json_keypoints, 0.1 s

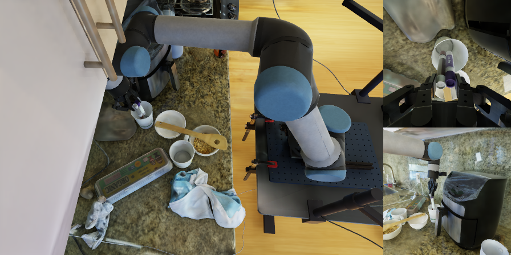R 691 -25 197, -24 -8 -97, -36 -92 17, 28. Camera 452 443 949, 3 -45 -89, -100 -7 0
{"arm": {"points": [719.7, -15.7, 313.4, 699.6, -3.4, 193.3, 682.2, -47.4, 201.3]}}

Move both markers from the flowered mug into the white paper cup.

{"arm": {"points": [720.0, -22.7, 272.8, 694.4, -23.2, 155.2, 687.1, -41.5, 158.5]}}
